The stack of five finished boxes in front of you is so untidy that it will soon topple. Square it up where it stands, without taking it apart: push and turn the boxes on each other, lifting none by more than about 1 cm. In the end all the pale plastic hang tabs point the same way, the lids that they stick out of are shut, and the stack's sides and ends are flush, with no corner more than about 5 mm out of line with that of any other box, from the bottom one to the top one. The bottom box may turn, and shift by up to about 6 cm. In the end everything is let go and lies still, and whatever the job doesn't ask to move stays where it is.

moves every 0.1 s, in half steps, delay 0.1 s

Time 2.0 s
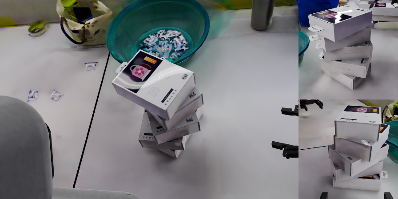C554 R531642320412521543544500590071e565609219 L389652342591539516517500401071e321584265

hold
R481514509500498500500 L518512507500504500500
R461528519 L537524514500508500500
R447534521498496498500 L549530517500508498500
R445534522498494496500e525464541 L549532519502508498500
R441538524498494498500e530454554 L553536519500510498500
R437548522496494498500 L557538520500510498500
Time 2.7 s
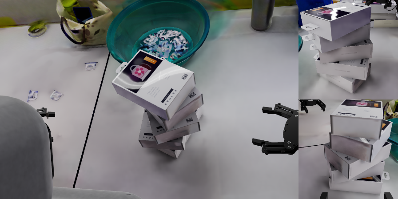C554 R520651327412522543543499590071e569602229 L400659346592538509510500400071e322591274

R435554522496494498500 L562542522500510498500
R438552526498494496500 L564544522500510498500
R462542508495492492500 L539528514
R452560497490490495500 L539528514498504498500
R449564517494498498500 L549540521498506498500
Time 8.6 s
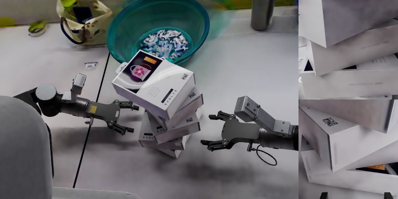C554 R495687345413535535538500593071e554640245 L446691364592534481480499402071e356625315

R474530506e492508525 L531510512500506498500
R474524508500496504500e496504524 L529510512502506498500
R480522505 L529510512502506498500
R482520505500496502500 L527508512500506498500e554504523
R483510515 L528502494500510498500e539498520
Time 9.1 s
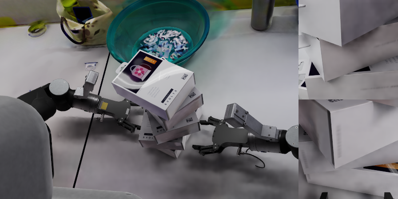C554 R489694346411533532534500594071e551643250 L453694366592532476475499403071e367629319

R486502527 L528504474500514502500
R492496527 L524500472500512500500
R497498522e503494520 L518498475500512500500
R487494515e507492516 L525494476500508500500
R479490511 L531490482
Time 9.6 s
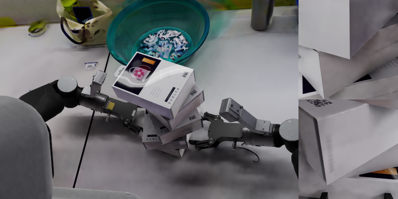C554 R487694351411532532534500594071e549644254 L457694362589533469467499406071e371628321

R478490497 L521490483
R477492487 L515492479
R475492480 L512492471
R474492474 L512492465498504494500
R474492476 L512492465498504494500e486488501
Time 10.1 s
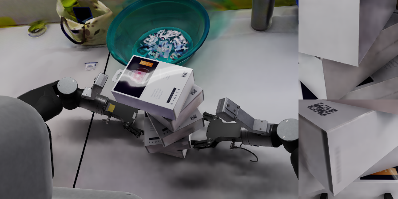C554 R486694350412534533535500594071e551643254 L457694359589535469467499405071e367626321

R477492477 L512492469e488486503
R479492485 L515492477
R481492491 L517492485
R482492497 L519492487
R482492497 L519492487
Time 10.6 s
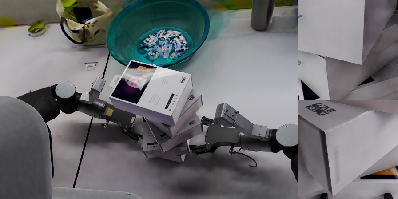C554 R485694347412534533535500594071e552643251 L456694357589534469467499405071e365625320

R484490497 L519492489
R484492497 L519492489
R482492497 L519492487
R482492497 L519492487
R494496498 L510496493
R504500498 L500498500
R510500497 L494498504
R518500497 L486500507
R526482502500490500500 L470492496500488498500
R531464508500482502500 L455484487500478496500
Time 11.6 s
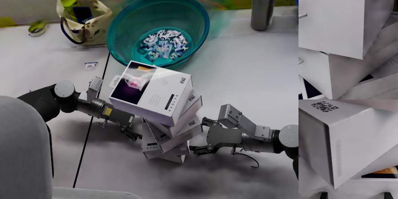C554 R487693345409532528530501596071e552642254 L454693357590532471469501405071e362624318

R527444522504480504500 L446468475498476498500
R521440521504478502500e518470559 L456454471498476498500
R499454520502478502500e510472563 L488448471498478494500
R487474517502476500500 L516454471498478494500
R477490516502476504500 L532472468500478496500
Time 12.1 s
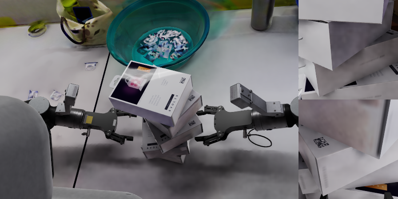C554 R489682347405530508509501600071e554637266 L447683353595529492492500400071e344617309

R475500516502478504500 L532490466500478496500
R485508509500486496500 L528498474498488496500
R488504507500492496500 L523500484
R478490503e507478516 L522492499
R474482502e512476507 L528484498
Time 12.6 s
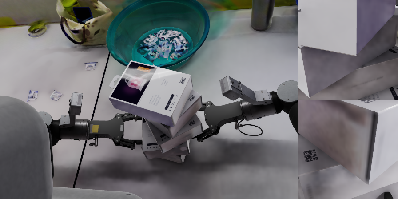C554 R483682349404527498498501600071e554630277 L453682349596528502502499400071e340616306

R486484501502506498500 L522484505500506498500
R486486499502510502500 L521486509500514496500
R486488495502516504500 L523486513502520496500
R488490495500518504500 L525486512502522496500
R490488495500520506500 L529484514502524496500
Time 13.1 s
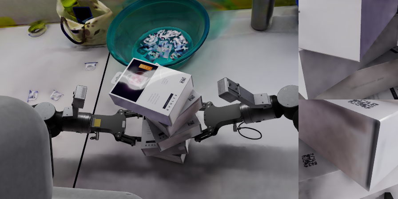C554 R484681349405530508508500600071e559626274 L454682351595530493494499400071e344616309

R490488495502522506500 L529486514502526496500
R490486495500522504500e524480462 L529486514502526494500
R490486495500520504500 L531486512502524494500
R490488497502518504500 L531486508500520496500
R488488497502514504500 L528486504500518496500
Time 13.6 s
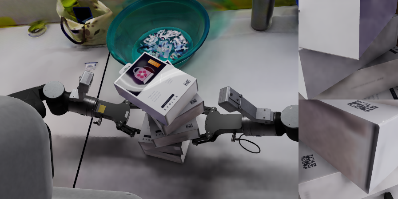C554 R485681348409530528529500596071e565622264 L456682356592530474473499404071e355619318

R486492497500510504500 L526490500500514494500
R486496499500508504500 L526494498502512494500
R486494499502504504500 L524494494500508496500
R488492499 L523492490500504496500
R486492501 L523492488
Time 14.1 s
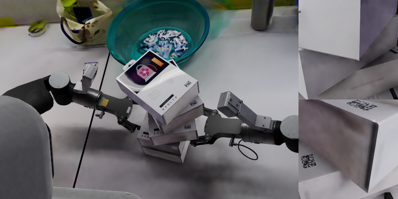C554 R485682348411529534535500594071e566621261 L456682358590530468467499406071e361620321

R486492501 L521492489
R486492499 L521492489
R486492499 L521492489
R486492501 L521492489
R486492501 L521492489
R486490499 L521488489
R486488499 L521486489
R486488493 L521486483500504496500
R485488487 L521488479500504494500
R483490489 L519490481498504494500
R484494495 L519494485498504496500
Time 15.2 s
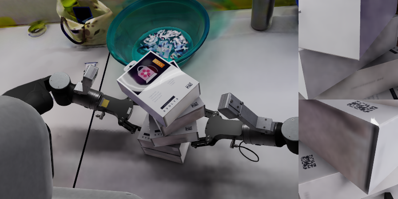C554 R485682347411530534536500593071e566620260 L457682357590530468466499406071e360620321

R494498498 L510498493
R504502498 L500502502
R510502497 L492502505
R518504495 L486502505e504492506
R538500506500502502500 L486484499500498496500e486480503
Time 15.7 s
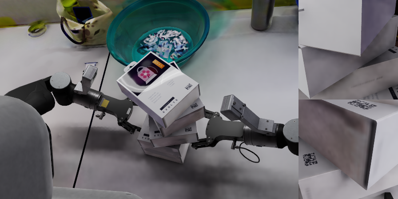C554 R486681346410527533534499594071e566620260 L456682357590527466465499406071e361620321

R557496520500502504500 L485470489
R562486528 L487458485500500496500
R556474532502500504500 L489454485498500494500
R530460524 L497462484498500494500
R507454518504502504500 L503470486500498494500
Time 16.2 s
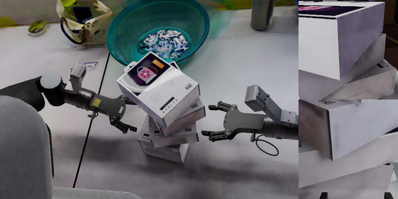C554 R498677350409524533534501594071e567619260 L453673354591524466465499406071e355615319

R490454507504500506500 L509478483
R488464505 L509482483498500496500
R482478501 L514488493
R476488500 L516494505
R476496494 L515496513
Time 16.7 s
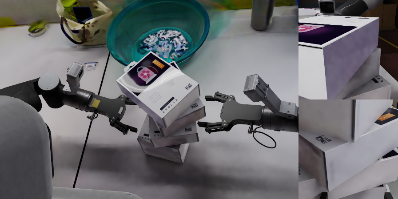C554 R494669351408521534534500594071e568617259 L455670351592521466466499406071e353614319

R475498488 L507496520
R473500486 L503498520e517494515
R471502486e497508492 L505496520e519492515
R471502486e498510494 L507498518
R469500488 L507498518
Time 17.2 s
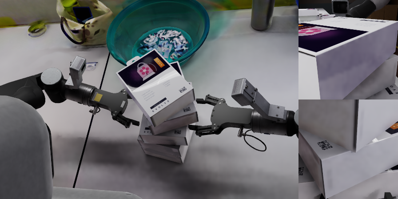C554 R488669349408522534534499594071e568617258 L456669357592521467466499406071e356613321

R472494496 L514494505
R476486504 L520490497
R484488499 L515490487
R486490495 L511492481
R486490495 L513492481
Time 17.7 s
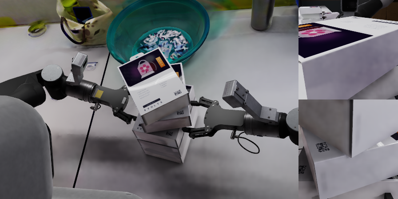C554 R485669348409523534535500594071e568617258 L457669358592522468468499405071e357613322

R486490497 L513492487
R486490499 L515492489
R486490499 L515492489
R486490501 L515492489
R486490501 L515492489
R486490499 L515492489
R486490499 L515492489
R488490501 L515492491
R490490503 L518492493
R498496502 L510498497
R504502500 L502502502
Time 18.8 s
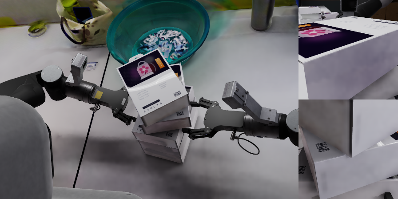C554 R485669347408523533534500594071e568617257 L457669358592522467467499406071e357613322

R510502497 L494502504
R516502495 L486500505
R537496508 L476490500
R551490521 L468482496
R554480533 L467472492
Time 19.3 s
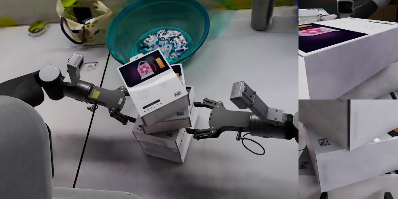C554 R490668348408521532533501594071e568617257 L452668357592521466466499406071e355612321

R548472533 L471466492
R522464531 L490464493
R500460528 L504462494e488470501
R487458521 L513464491e492472503
R485460519 L511470491
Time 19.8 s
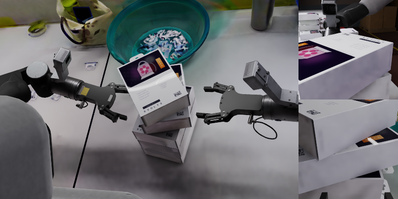C554 R494660354408522533534501594071e568615259 L450659356592521467466499406071e350607319

R483476509 L516484497
R480488501 L520494505
R481498491 L521498511
R485500485 L519498515
R485502481 L519496517
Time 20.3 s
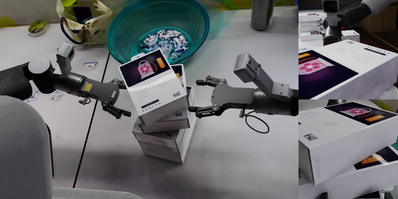C554 R490656354408521534534500594071e569614259 L454657357592521467466499406071e352606321

R485502481 L519496515
R485500483 L519496513
R483500483 L519496513
R483498491 L520494505
R484496499 L520492497
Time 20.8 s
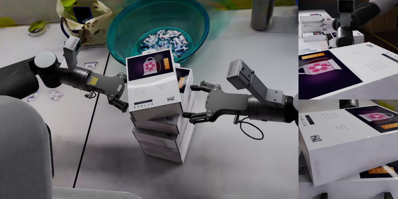C554 R486656350408521533534500594071e570613257 L458657361592521467467499406071e355606323

R488498495 L511494485
R487498487 L507494478e494486500
R485498479 L506494470e492486499
R482498477 L504494470
R485498483 L507494478
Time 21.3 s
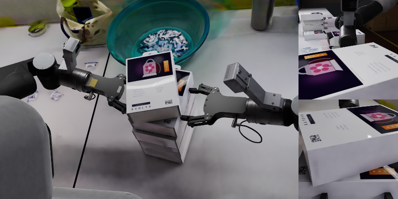C554 R485656348409522534535499594071e570612256 L457657358592522468468499405071e353604322

R487496491 L511494485
R490496497 L511494489
R490496497 L511494489
R490496497 L511494489
R490496497 L511494489
R490496497 L511494489
R490496497 L511494489
R490496495 L511494487
R490496493 L511494485
R496500494 L505498492
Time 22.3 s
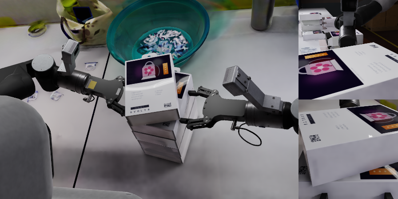C554 R485656347409522534535500594071e570611255 L457657357592522468467499405071e353604322

R502502496 L500502500
R510502495 L494502502
R516504495 L486502505
R520488507 L464494500
R521472517 L444488496
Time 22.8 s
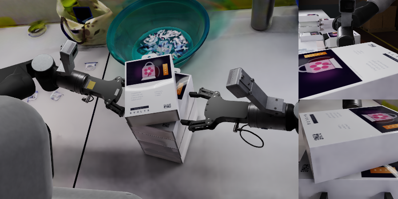C554 R486656346408521533534501594071e571610254 L453657357592521466465499406071e351604321

R520458525 L439478492
R518456527 L445472489502496498500
R510464525 L473464492
R502472524 L499460492500502500500
R493478520 L517458491
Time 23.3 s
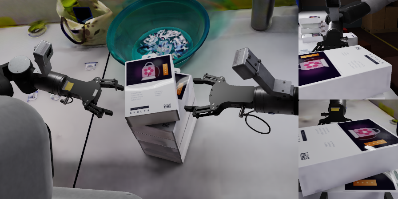C554 R489648351408522533534500594071e571609255 L443651355592521468467499406071e344600316

R489480521 L520460493
R487488511 L522476499
R484492501 L526488502e515490515
R489496487 L528496506e521492521
R497498480 L529498508
